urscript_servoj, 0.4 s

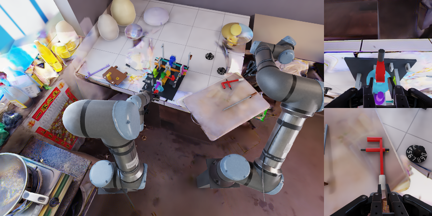R joints -112 -136 -65 -86 115 -126, 636 -595 67, -8 49 -87, 99 17 0, 12. L joints -95 -106 -141 20 76 195, 497 66 100, 64 -30 -71, 44 90 1, 34. Camera -122 18 1068, 47 0 -89, -4 -100 -2
servoj([-1.9613, -2.3780, -1.1319, -1.4983, 2.0072, -2.2043]) # right
rq_move(219) # right
servoj([-1.6577, -1.8439, -2.4688, 0.3486, 1.3226, 3.4072]) # left
rq_move(157) # left

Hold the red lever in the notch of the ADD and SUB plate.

servoj([-1.9513, -2.3786, -1.1702, -1.4550, 2.0101, -2.1938]) # right
rq_move(142) # right
rq_move(158) # left
